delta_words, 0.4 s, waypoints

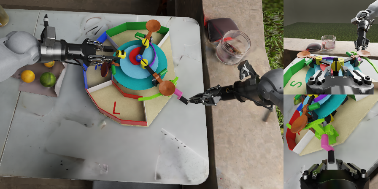R 187 848 314, -74 67 7, 52 50 69, 21. L -82 717 432, 92 36 14, 15 0 -99, 26. Camera 896, 0 93 37, 100 0 0

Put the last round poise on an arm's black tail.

R right 0 close 1 L left 6 down 6 near 1 tipaway 0 close 26
